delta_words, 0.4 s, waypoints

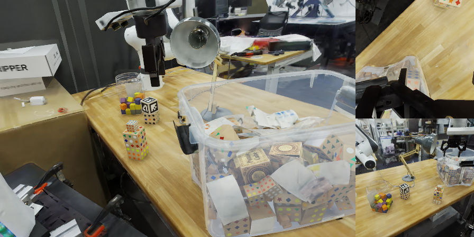R -64 184 560, 3 100 0, 9 0 100, 88. Camera 490, -3 48 88, 100 7 0

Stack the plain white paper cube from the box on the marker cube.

R right 81 up 24 near 40 tipnear 1 cw 17 tipright 1 close 8
